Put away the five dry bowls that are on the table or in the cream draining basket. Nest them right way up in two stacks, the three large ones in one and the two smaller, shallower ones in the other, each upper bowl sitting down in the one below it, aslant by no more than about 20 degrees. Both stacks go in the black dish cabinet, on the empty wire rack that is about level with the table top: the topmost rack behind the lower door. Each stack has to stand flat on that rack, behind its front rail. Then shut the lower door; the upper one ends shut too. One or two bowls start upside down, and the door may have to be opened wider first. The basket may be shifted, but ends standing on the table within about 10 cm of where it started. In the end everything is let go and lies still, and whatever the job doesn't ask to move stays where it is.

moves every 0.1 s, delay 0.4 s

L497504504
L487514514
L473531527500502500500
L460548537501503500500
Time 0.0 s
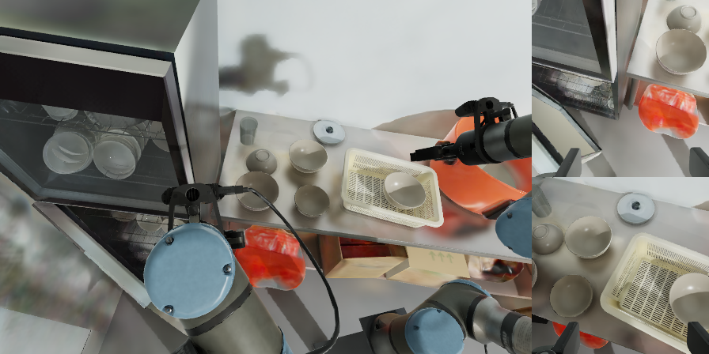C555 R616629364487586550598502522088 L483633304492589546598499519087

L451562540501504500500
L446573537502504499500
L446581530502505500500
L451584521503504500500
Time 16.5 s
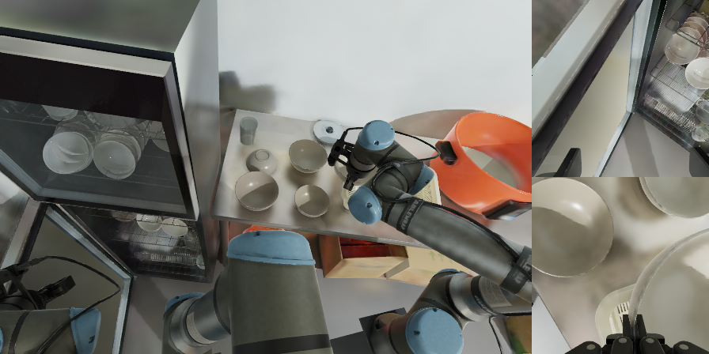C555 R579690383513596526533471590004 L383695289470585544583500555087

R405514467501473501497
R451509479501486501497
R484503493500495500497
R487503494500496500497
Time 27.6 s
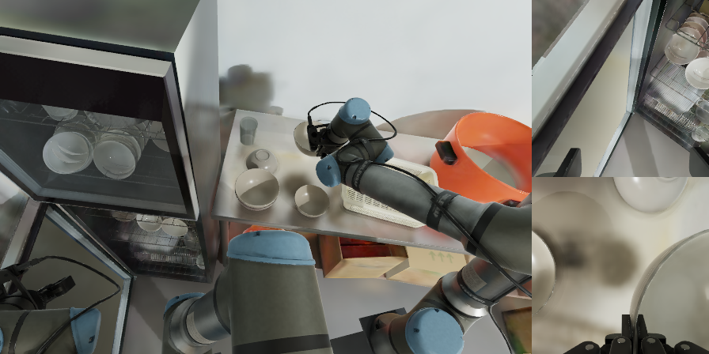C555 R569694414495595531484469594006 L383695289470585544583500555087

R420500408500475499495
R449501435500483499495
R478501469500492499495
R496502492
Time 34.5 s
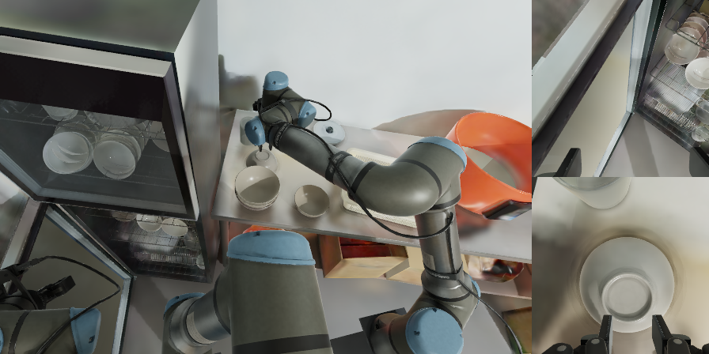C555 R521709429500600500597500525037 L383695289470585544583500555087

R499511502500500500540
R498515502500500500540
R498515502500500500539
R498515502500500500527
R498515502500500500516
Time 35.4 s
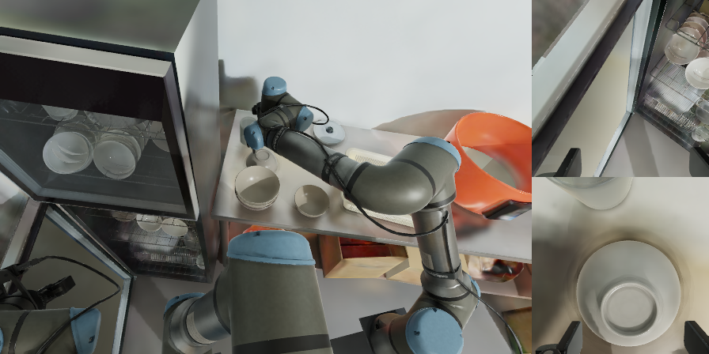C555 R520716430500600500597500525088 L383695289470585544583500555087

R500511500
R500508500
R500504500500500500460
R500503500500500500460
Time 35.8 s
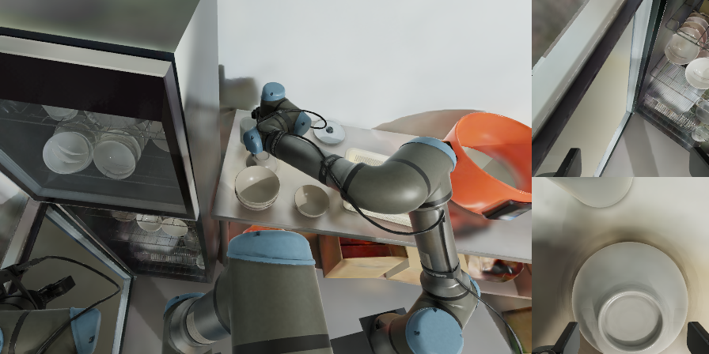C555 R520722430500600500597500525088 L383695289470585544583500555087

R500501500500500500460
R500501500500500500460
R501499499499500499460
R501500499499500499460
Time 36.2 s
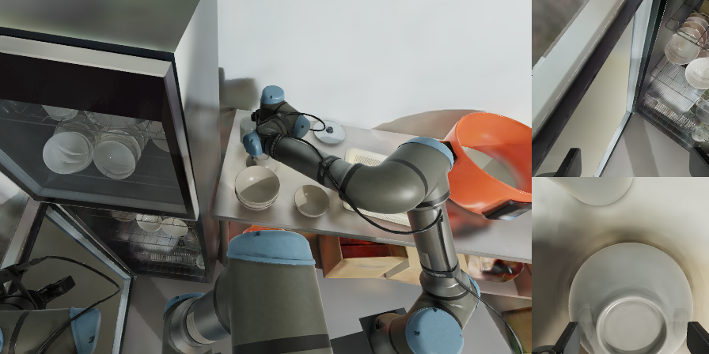C555 R520724430500600500597500525073 L383695289470585544583500555087

R501500499500500499460
R500500500500500500460
R500494500
R500488499
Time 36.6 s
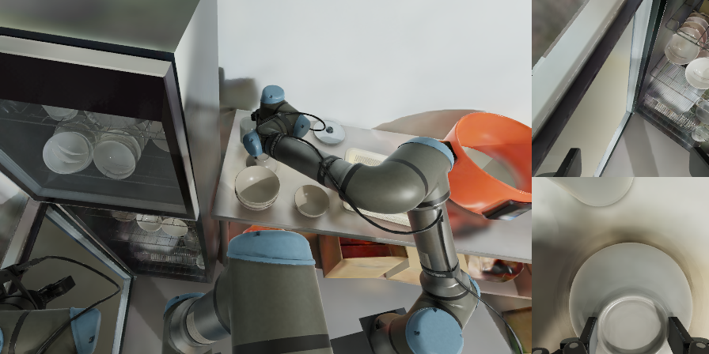C555 R520723430500600499597500525060 L383695289470585544583500555087

R500483500
R500480500
R500480501
R500480500
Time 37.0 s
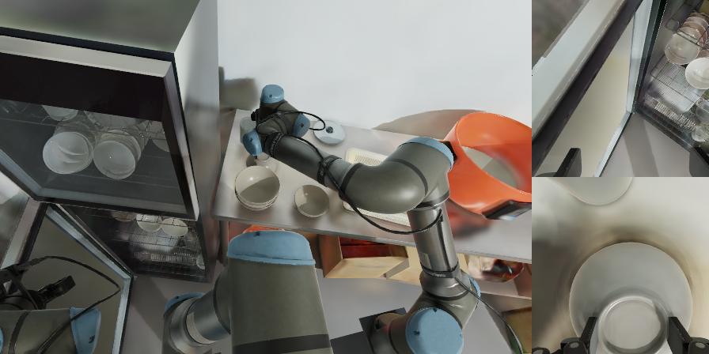C555 R520722430501600499597500525060 L383695289470585544583500555087

R499479501
R499479500
R499479501
R500480500
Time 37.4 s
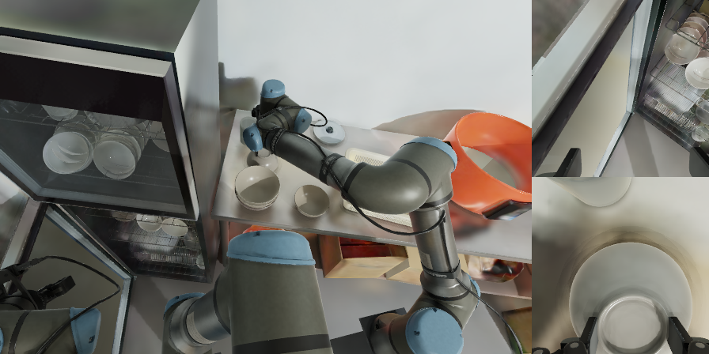C555 R520717430501600499597500525060 L383695289470585544583500555087

R499479500
R500480500
R499485501
R499492500
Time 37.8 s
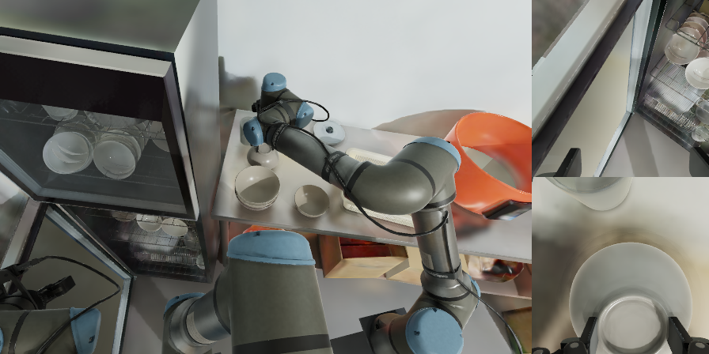C555 R520710430501600499597500525060 L383695289470585544583500555087

R499496500
R500497500
R500497500
R500497500
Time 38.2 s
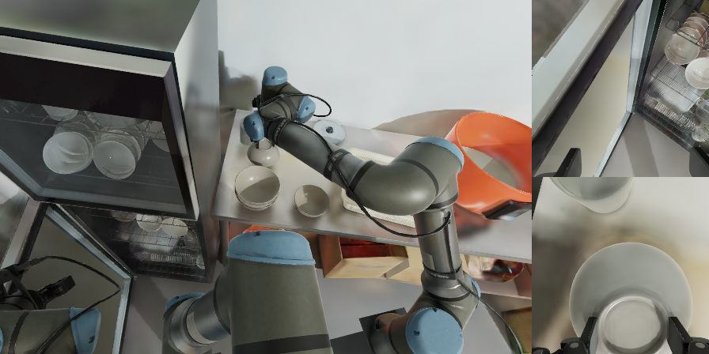C555 R520706430500600499597500525060 L383695289470585544583500555087

R500497500
hold
hold
hold
hold
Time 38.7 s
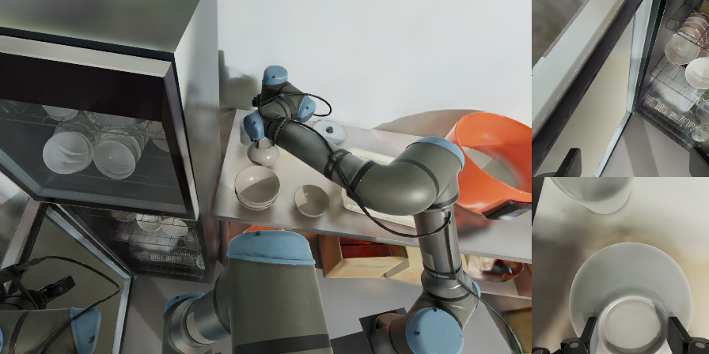C555 R520705430500600499597500525060 L383695289470585544583500555087

R505499500499502500490
R520498502497507500490
R542495504493515499490
R565492504489523498490
R584487501485531497490
R599482496482538497490
R609476488479544496490
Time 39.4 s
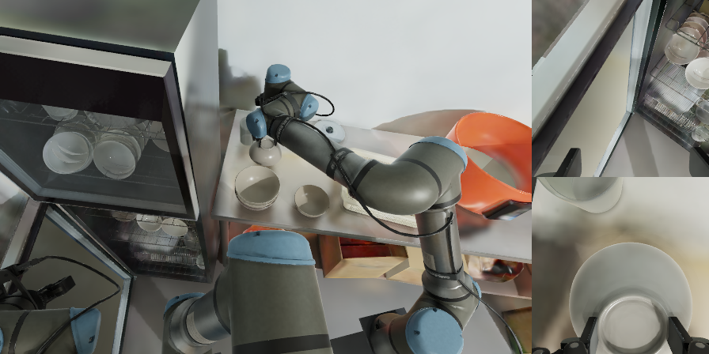C555 R526705431500600496599500517060 L383695289470585544583500555087

R616470480476548495490
R618463471474552494490
R617457463472555494490
R612451455470557494490
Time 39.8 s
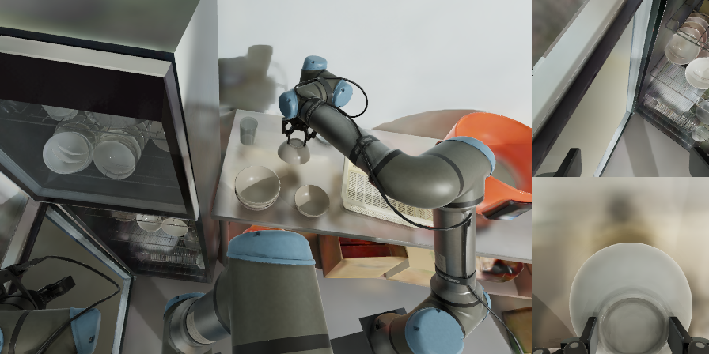C555 R561699430498596474596495472060 L383695289470585544583500555087

R605446450467557494490
R596442447466556495490
R587440446465554496490
R576439448465551497490
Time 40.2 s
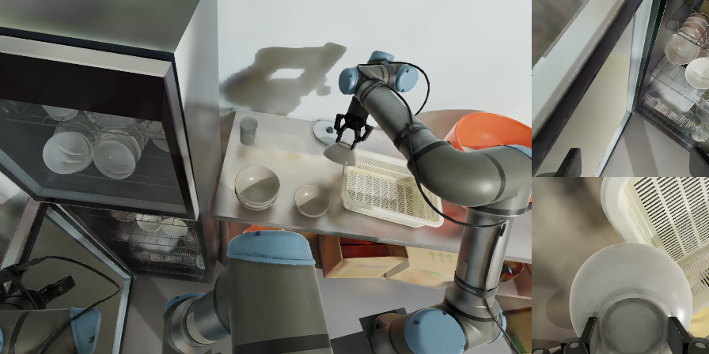C555 R604684417477583449556468424060 L383695289470585544583500555087

R567441451465548498490
R557444456467544500490
R549449461469539501490
R540455468473532502490
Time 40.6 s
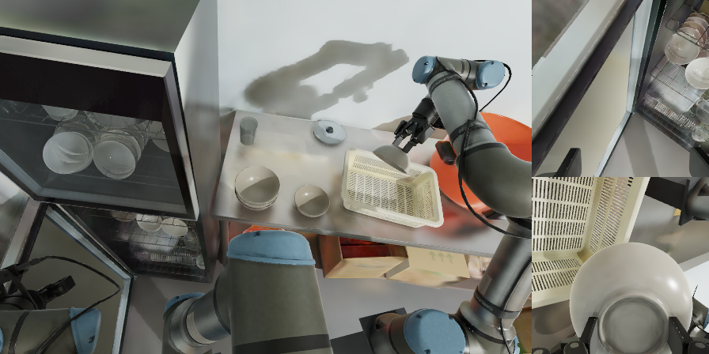C555 R637662398443560444498431428060 L383695289470585544583500555087

R532463474477526503490
R523473481484519503490
R514484489490512502490
R506493496496505500490
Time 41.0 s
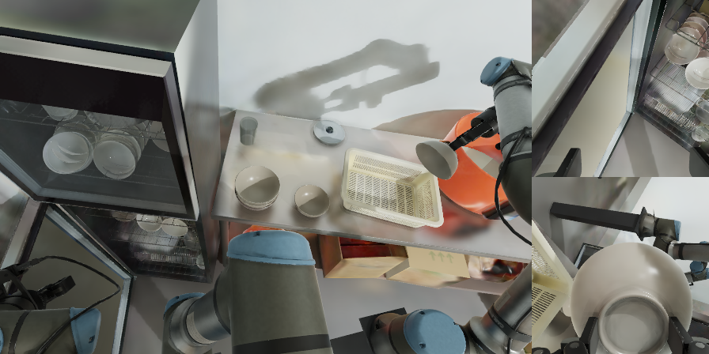C555 R657643383417540460470409470060 L383695289470585544583500555087

R502498499
hold
hold
hold
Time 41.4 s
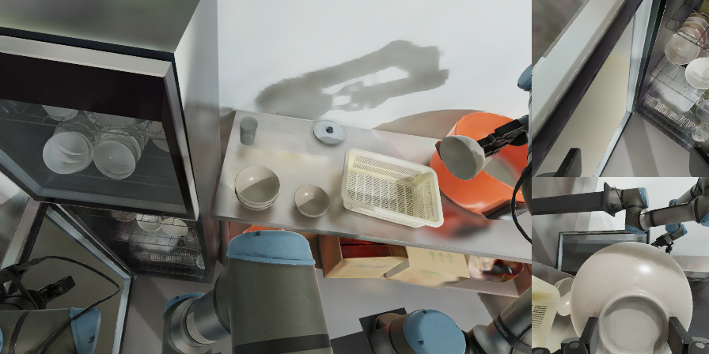C555 R663635378410533470469405490060 L383695289470585544583500555087

hold
L503500503
L510499511
L522498523499501500500
L535496534498502499500
L547495541498503500500
L558494544499503500500
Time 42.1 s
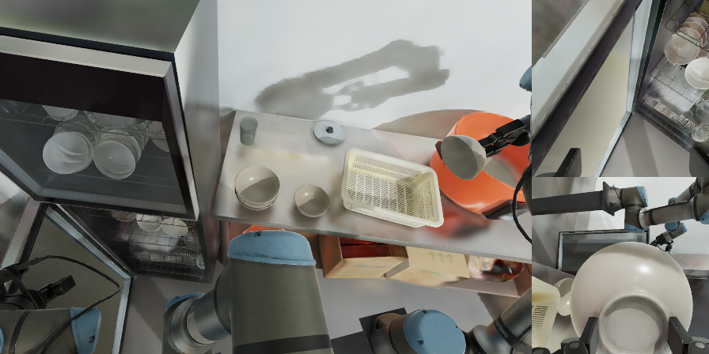C555 R663635378410533471469406490060 L384695290470585544583500555087

L568493545499503502500
L575491542500503502500
L581491537501503503500
L584490530504503502500
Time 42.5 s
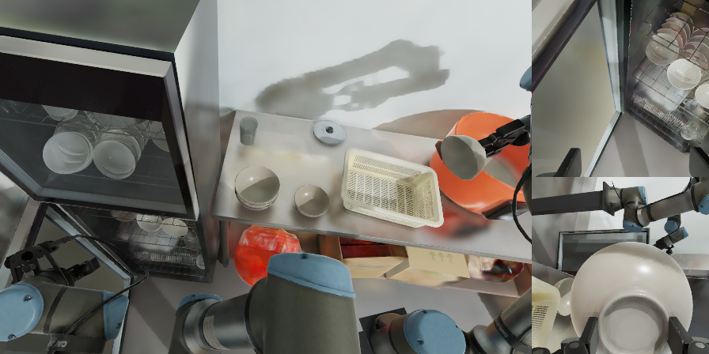C555 R663635378410533471469406490060 L400693304472586543585501553087

L586490522505503502500
L583489514507503502500
L579490507507503502500
L572490501508502501500
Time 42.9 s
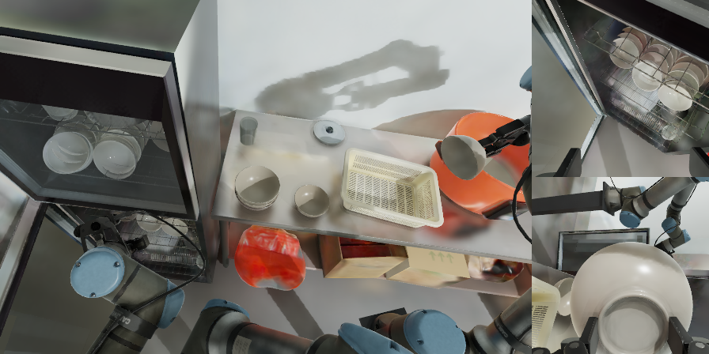C555 R663635378410533471469406490060 L429690319471584545587503549087

L564491496508502500500
L554492492509502499500
L543493491508502499500
L532495492506502499500
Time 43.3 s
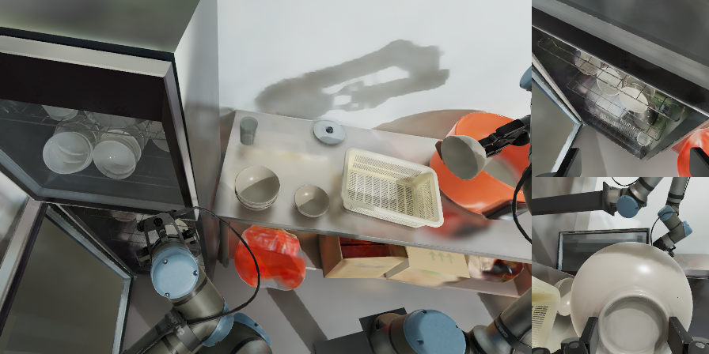C555 R663635378410533471469406490060 L458686323471579554589501546087

L519497495503501499500
L508499498
hold
hold
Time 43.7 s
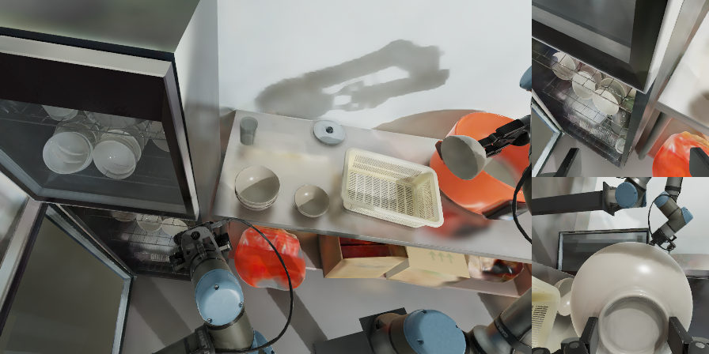C555 R663635378410533471469406490060 L475683320473574562590496544087

hold
hold
L502497503501500499500
L507486512504501497500
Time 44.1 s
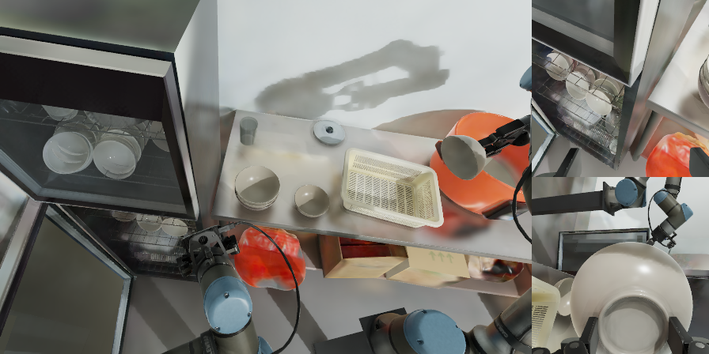C555 R663635378410533471469406490060 L477682320474573563590494543087

L517471526507502494500
L527455540511504490500
L539444552513505486500
L550434562515507481500
L564428570515509478500
L578426573515511474500
L593427574514513472500
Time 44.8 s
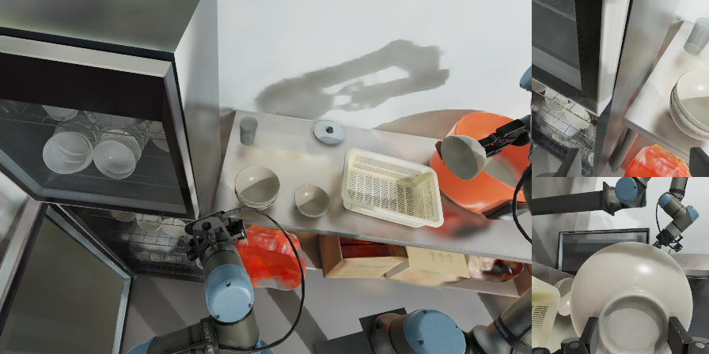C555 R663635378410533471469406490060 L486668333485567573590479538087

L607431571511516469500
L619438565508519468500
L629448553505521468500
L637459540502522468500
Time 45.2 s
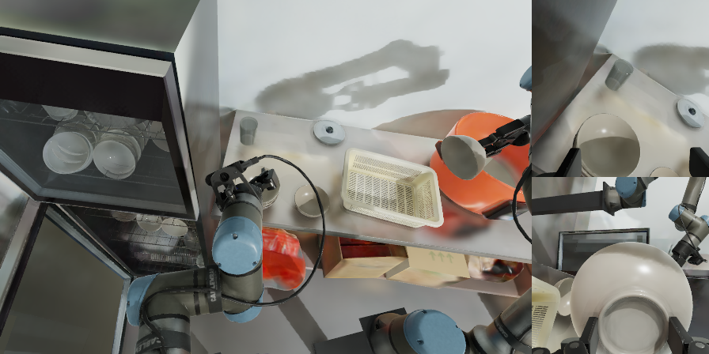C555 R663635378410533471469406490060 L513641359514551585582446520087

L640472525499524470500
L638485509496525472500
L633496494494525476500
L623505482492524479500
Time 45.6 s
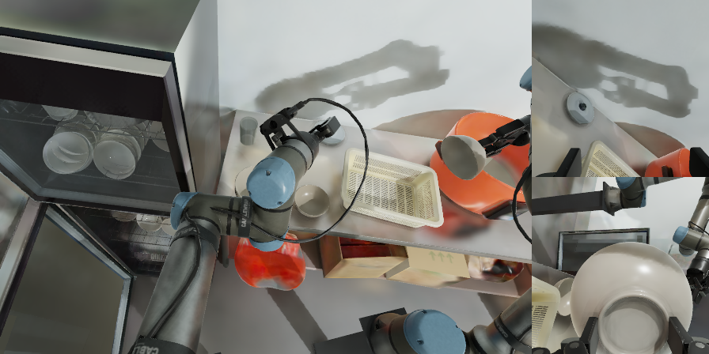C555 R663635378410533471469406490060 L558621381552530580555417496087

L609511474492523482500
L592516469492520486500
L574517469493517489500
L554515473495513493500
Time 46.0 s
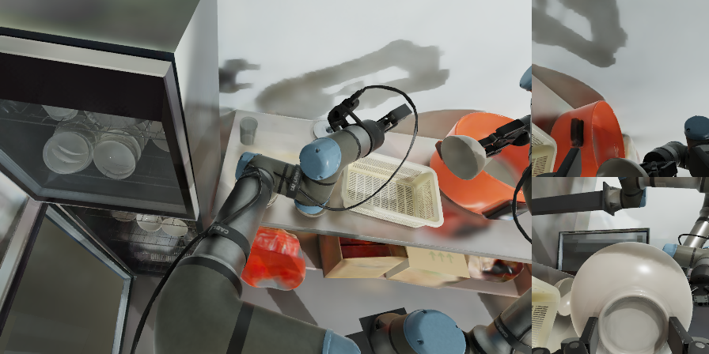C555 R663635378410533471469406490060 L607617382581513557523403489087

L532510483497508495500
L513504492499503498500
L503501498
hold
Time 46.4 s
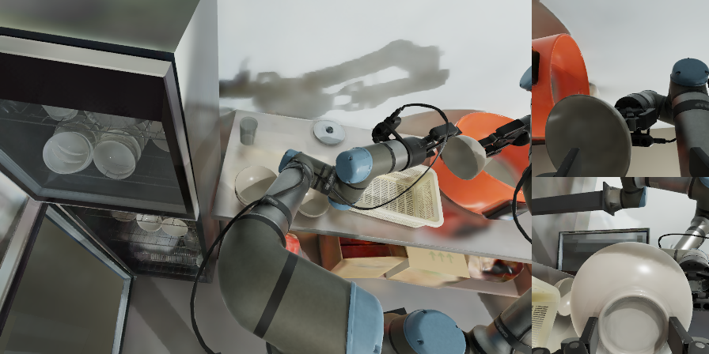C555 R663635378410533471469406490060 L637623372593503536505400495087

hold
hold
L506500502500500500460
L511499504500501500460
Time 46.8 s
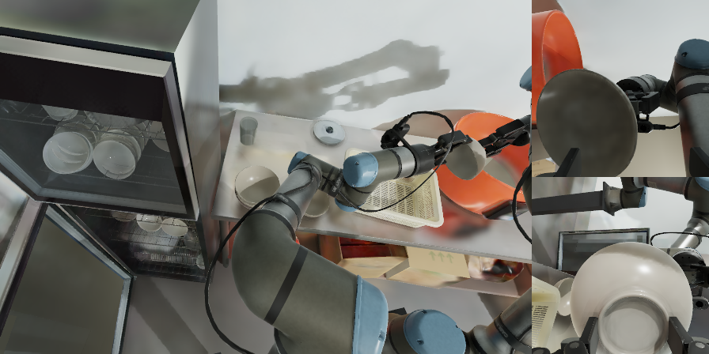C555 R663635378410533471469406490060 L640624370594501534503400496087

L514500506500501500460
L514500506500501500469
L514501505500500500486
L515500505500500500492
L514501505
